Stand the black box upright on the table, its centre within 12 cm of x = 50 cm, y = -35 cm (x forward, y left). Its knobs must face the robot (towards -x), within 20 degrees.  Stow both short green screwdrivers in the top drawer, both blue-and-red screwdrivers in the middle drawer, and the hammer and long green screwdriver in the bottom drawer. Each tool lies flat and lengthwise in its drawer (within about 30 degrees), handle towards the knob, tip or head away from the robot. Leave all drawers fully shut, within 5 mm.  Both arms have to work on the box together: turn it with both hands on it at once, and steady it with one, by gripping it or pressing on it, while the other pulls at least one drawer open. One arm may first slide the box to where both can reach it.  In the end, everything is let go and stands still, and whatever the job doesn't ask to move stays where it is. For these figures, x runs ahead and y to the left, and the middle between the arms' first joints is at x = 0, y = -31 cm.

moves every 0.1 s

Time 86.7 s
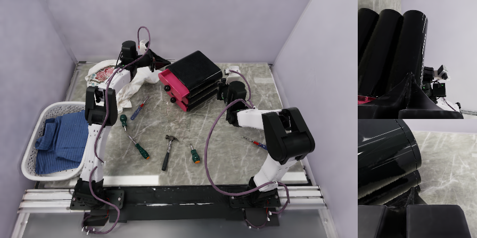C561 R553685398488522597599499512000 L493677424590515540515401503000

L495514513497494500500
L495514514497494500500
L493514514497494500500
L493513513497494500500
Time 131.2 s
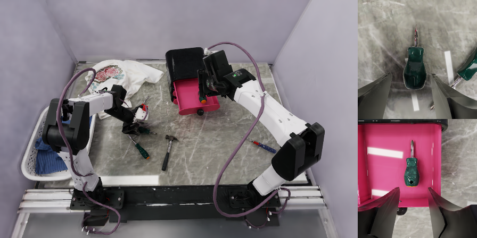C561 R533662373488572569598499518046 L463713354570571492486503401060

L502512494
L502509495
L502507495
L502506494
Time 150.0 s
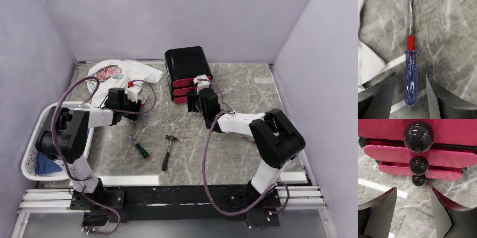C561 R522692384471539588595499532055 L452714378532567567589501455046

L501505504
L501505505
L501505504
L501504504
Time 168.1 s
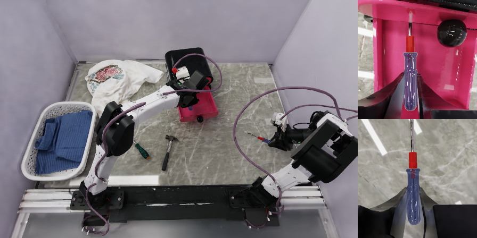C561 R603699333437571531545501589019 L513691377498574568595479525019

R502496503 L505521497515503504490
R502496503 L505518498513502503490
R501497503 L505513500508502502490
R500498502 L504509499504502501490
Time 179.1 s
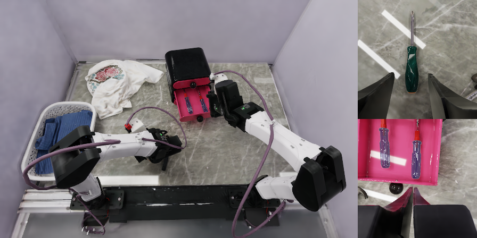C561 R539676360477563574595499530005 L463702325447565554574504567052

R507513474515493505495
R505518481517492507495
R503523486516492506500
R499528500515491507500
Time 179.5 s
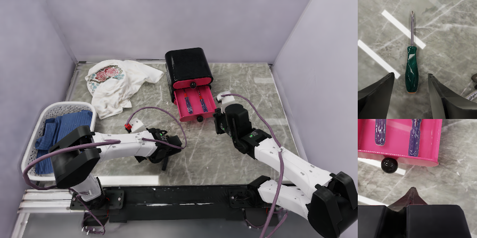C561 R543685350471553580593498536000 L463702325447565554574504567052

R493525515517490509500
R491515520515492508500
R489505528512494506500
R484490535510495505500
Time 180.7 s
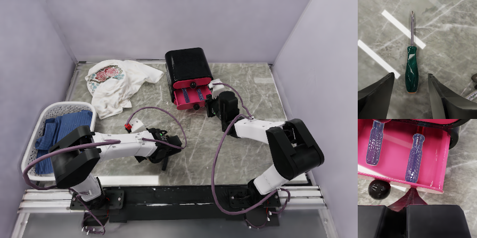C561 R536693379463542583591499541000 L463702325447565554574504567052

R486491553503498502500
R487493553502498502500
R488497551
R489501549
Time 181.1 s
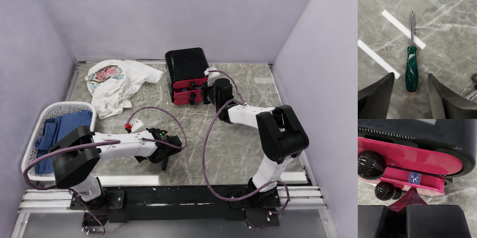C561 R531690395462538585591499541000 L463702325447565554574504567052

R492503535
R496505521
R498504510
R499503506
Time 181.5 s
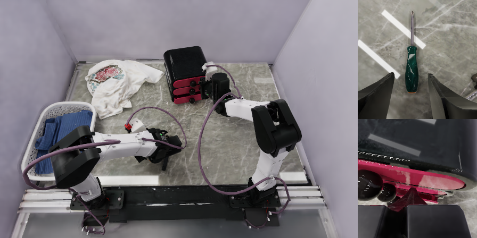C561 R530691400462539584591499541000 L463702325447565554574504567052

R499503506
R499503505
R499503506
R499503506
R502503492
R506504477
R506504476
R508497467
R506485467503499502500
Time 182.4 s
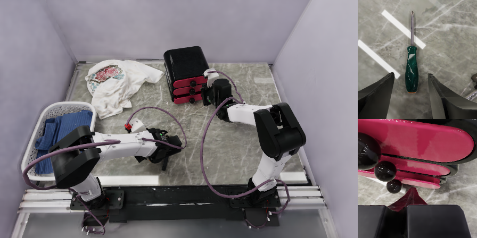C561 R533694392463543582591499542000 L463702325447565554574504567052

R505484470504499502500
R493493474507501504514
R480504481510503505514
R474520483510504505527
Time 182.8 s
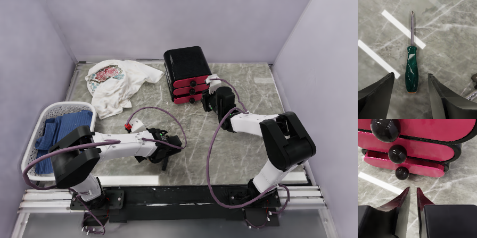C561 R531693383461537584590498543015 L463702325447565554574504567052

R476524488509506506516
R485523497509507506511
R492516501508508506500
R495510505508507506526
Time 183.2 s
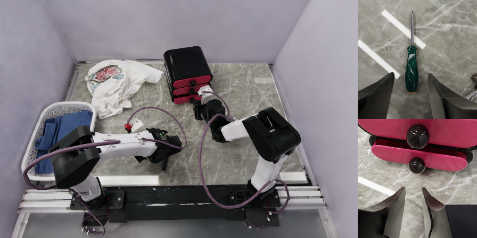C561 R526701380463532587592497540031 L463702325447565554574504567052

R495506506507506506526
R494507505506505505519
R495510503504504504500
R495510502503504504500
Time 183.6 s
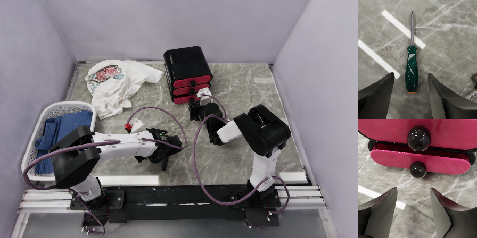C561 R524703381465526590593497537054 L463702325447565554574504567052

R496509502503503504500
R496509503502503504500
R496508503502503503500
R497506502501502503500
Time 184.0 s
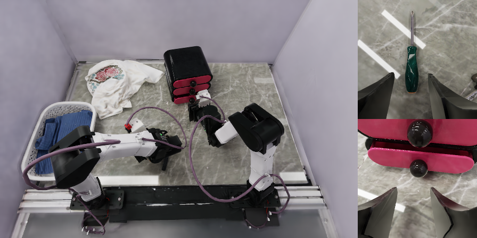C561 R523706382466524591593497536054 L463702325447565554574504567052

R497503502501502503500
R497501502501502503500
R497501501501502503500
R497503501
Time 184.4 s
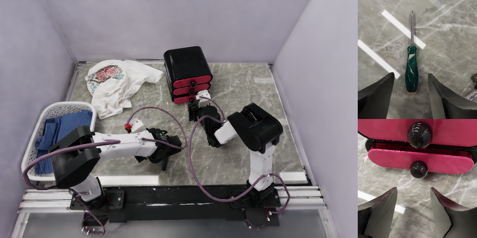C561 R523705382467522592594497535054 L463702325447565554574504567052

R497503501
R498504501
hold
R499498502
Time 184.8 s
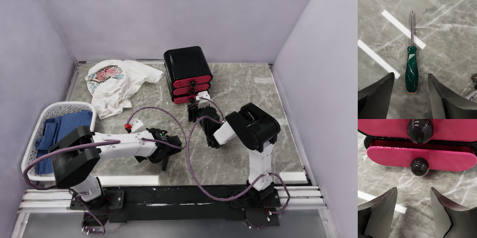C561 R523707382467523592594498534054 L463702325447565554574504567052

R499497502
R499498501
hold
hold
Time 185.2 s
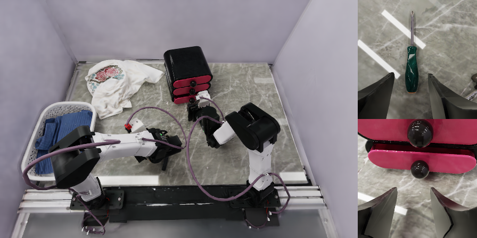C561 R523706382467522592594499534054 L463702325447565554574504567052

hold
L499510500
L498519501
L498525501
L500525503
L503520504
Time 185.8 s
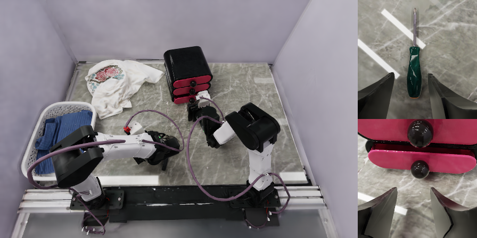C561 R523706382467522592594499534054 L462707324447565554573503568052

L503519503
L502517502
L501517501
L501517501
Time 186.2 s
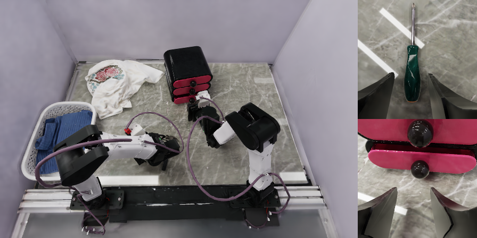C561 R523706382467522592594499534054 L462710325448565555573502568052

L501514501
L501514501
L500514501
L500513501
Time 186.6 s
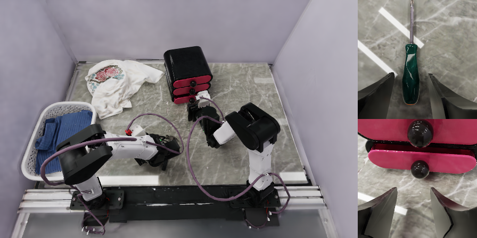C561 R523706382467522592594499534054 L463713325448566555573501568052

L499511500
L500508501
L499507500
L499506500499501503500
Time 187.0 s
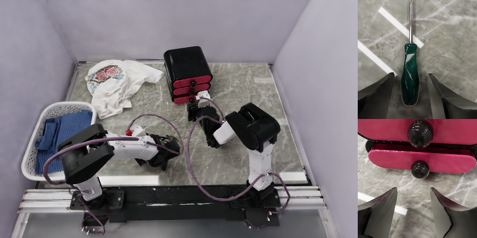C561 R523706382467522592594499534054 L463714325448566555573501568052

L499506500499501503500
L499505500
L500503501
hold
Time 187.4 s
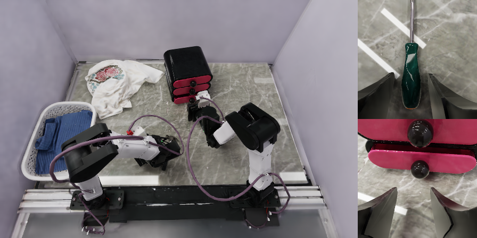C561 R523706382467522592594499534054 L462715325447565554573504568052

hold
hold
hold
L500499501501501500460
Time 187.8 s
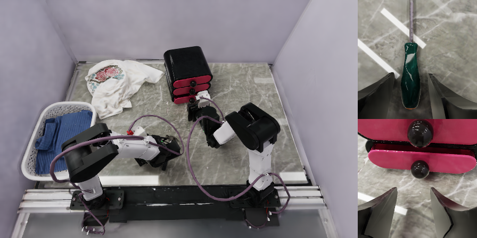C561 R523706382467522592594499534054 L463715325447565554574504568048

L499499500501501500460
L499499500501500500460
L499499500500500500475
L500499500500500500475
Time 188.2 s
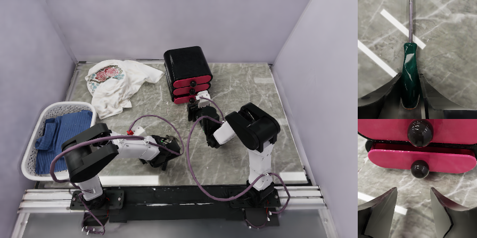C561 R523706382467522592594499534054 L462715325447565555574503567026

L500499500500500500475
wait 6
R501499504500497500500 L500496499
R503499508499495500500 L500492499
R500498520500496500500 L499484499
R496498531500497500500 L500475500
R494499536 L501461501
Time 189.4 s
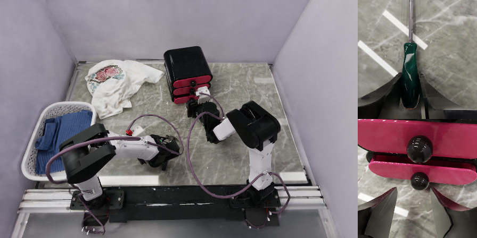C561 R521704388464520591593500536054 L461713325446564554574505567026

R494506533 L504451502
R498511523497499497500 L503455502
R501511516497499497500 L500469500
R502509512497499497500 L497483498
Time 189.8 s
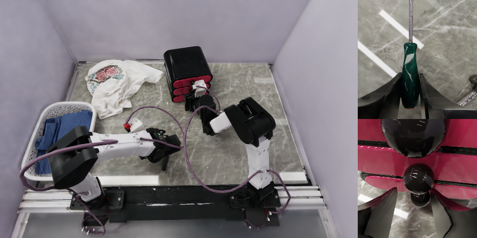C561 R518705395464521591593500537054 L463702325448565555574502567026

R503507509 L497492498
R504506508 L500493500
R504505507500500499494 L502494501
R505503506500500500494 L503494502
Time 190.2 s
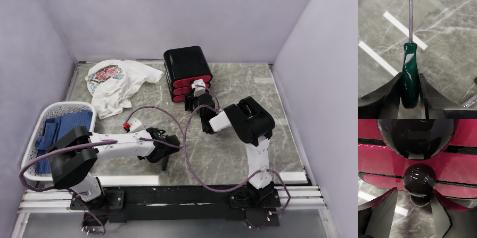C561 R518706396464523590593499537051 L461701325446564554574505567026

R505502505501500500460 L504495502
R505500503501500500460 L503496502
R503500501501499500461 L502497501
R500500499501499501470
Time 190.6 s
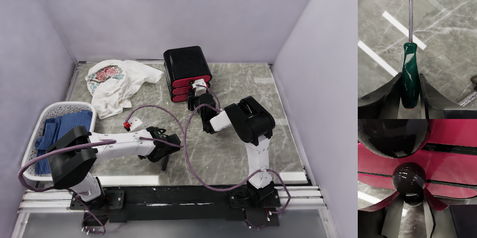C561 R519706397465523591593499537031 L462700325447564555574504567026

R500500497501499501470
R501500496501499501470
R504500481
R508501467
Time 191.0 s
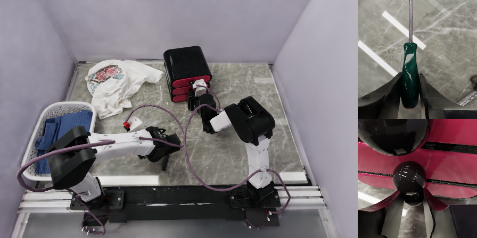C561 R520706396465523591593499537031 L462700325447565555574504567026

R509501466
R512501460
R512501458
R514501453
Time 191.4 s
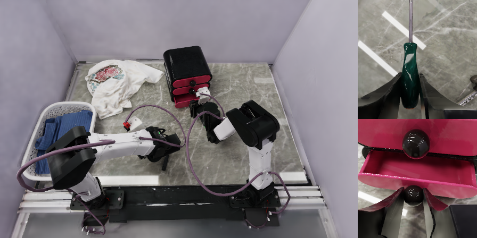C561 R523706385463521591593499538031 L462700325447565555574504567026

R514501450
R514501450
R514501451
R514501451
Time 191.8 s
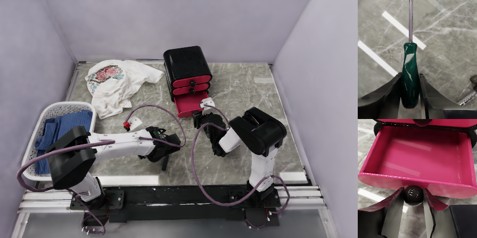C561 R526706371463521591593499538031 L462700325447565555574504567026

R514502451
R514502453
R511501466
R508501479
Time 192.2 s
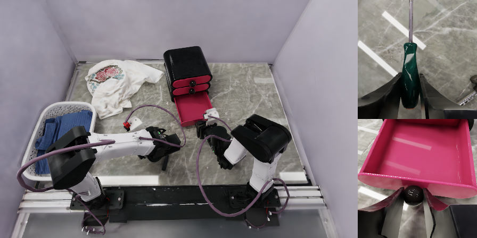C561 R529706360464521591593499537031 L462700325447565555574504567026

R505501490 L511492507499503498490
R504501493 L521484514497507497490
R504501493 L526480517497509497490
R504501493 L530483520495510498490
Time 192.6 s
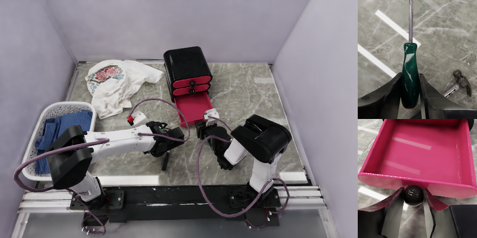C561 R529706359464521591593499537031 L468694330452566558577500564026

R503501494 L531490520493511499490
R503501494 L532495520492511499490
R503501495499500499517 L535501522491512500490
R503501495499500499517 L538505522490513500490
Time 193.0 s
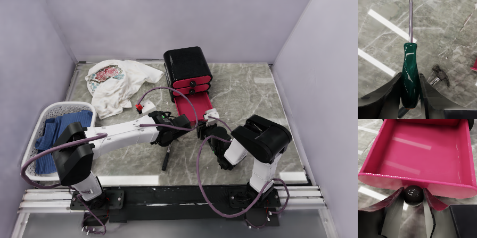C561 R529706359464521591593498538038 L477689337459569560582500557026

R503502496499500500516 L538505522491513500490
R502500497 L541506523491513499490
R502499498 L541506523491514498490
R501498497 L540506523492513498490
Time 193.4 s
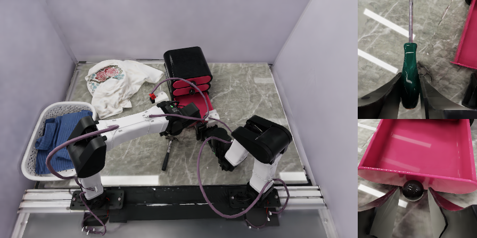C561 R530707358464523590593498538047 L488687344466573560588502548026

R502495491 L541508524492513498490
R503493484 L543508525491513498490
R505492481 L542509524492513498490
R505485485 L542512523491513499490
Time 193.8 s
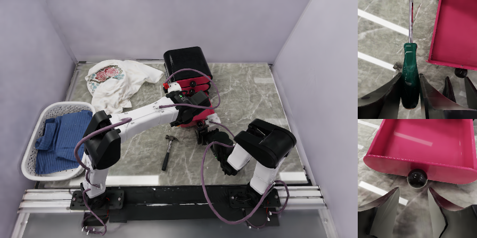C561 R530706352462524589592498540047 L499686353474576559592501538026

R505479490501503502500 L540514522491514500490
R505477493501503501500 L539514521491513499490
R508483483496509499500 L537522521490514500490
R512495472490514495500 L535528519489514500490
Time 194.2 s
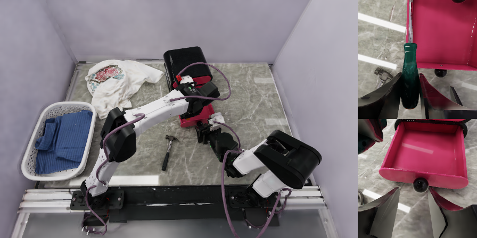C561 R530695349462517591592501538047 L511686361482579558596501529026

R513508474488513494500 L526526513491511500490
R518510473486518492500 L516523505492508501490
R521513474484522491500 L507516498494506501490
R518505469482525491500 L507510498496504499490
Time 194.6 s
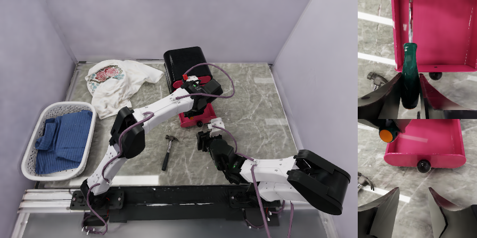C561 R530694339472528592596502529047 L514690363483582555597504523026

R513492467484525493500 L507509500497503499490
R517491468484528492500 L507509500498503498490
R522497469484528490500 L507508501498502499490
R526503476487524489500 L505508501
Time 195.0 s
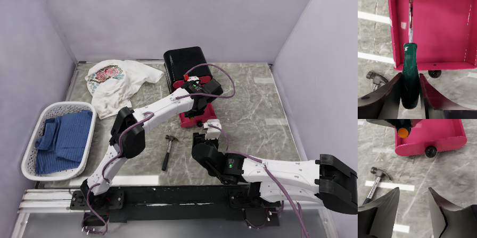C561 R526687329486541590599507513047 L515691363485583554598504520026

R525503480490522489500 L504507502
R523501483492520490500 L502504502
R516497485494517491500 L502500502
R512493487496515493500 L501497502
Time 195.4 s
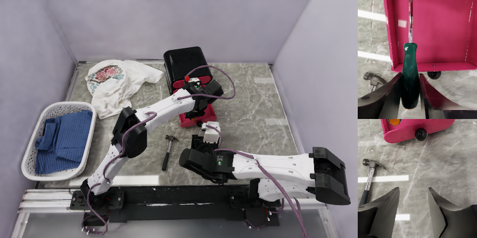C561 R527687324499550587600503499047 L516693363485584552598505520026

R514494493498512493500 L500497501
R514498496499511493500 L500498501
R511501498500510494500 L500498501
R506503497499509494500 L499498501
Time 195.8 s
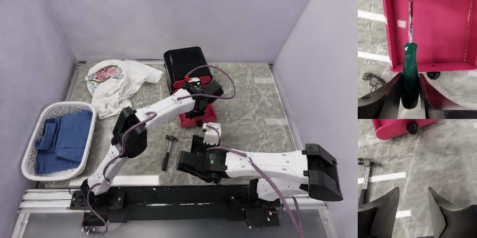C561 R528686321508554584599502489047 L516693363486584553598504520026

R503503497499509495500 L499498501
R502503497499508495500 L499498501
R503502498499507496500
R505501498499505495500
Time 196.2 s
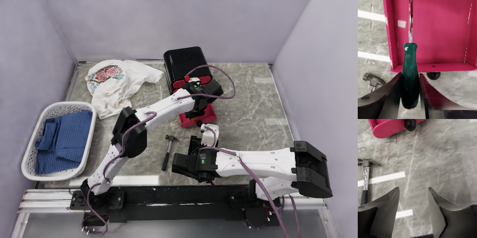C561 R527687320513555582599502483047 L516693363486584553598504520026

R506500499500503495500
R506499500500502495500
R505500500500501495500
R505500501500501495500
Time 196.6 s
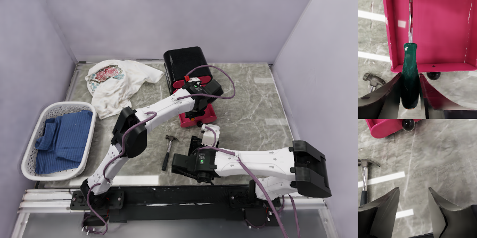C561 R527687320515556582598502481047 L516693363486584553598504520026

R504500501500501495500
R503499501500500496500
R502499501
R502498501
